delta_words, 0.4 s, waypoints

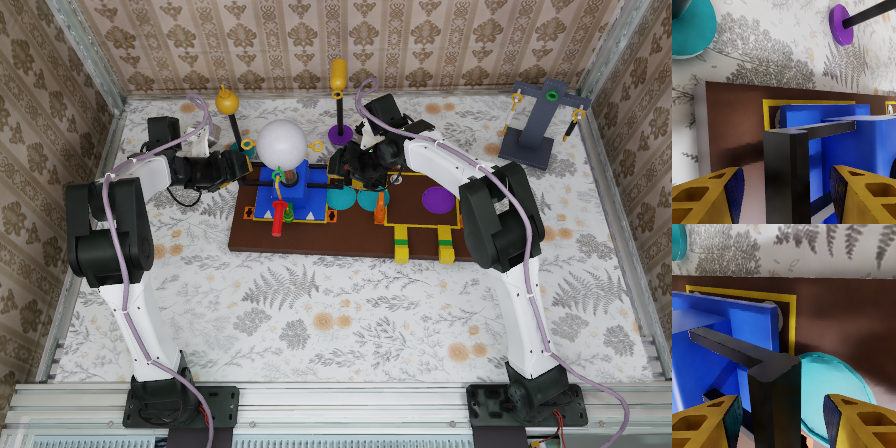R -13 890 623, -63 76 17, 77 64 -2, 42. L -228 886 639, 67 62 42, 71 -70 -9, 44. Camera 959, -2 87 50, 100 3 0

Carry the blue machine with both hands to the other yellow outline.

R up 1 away 1 tipaway 0 close 4 L down 2 near 2 tipaway 0 close 6
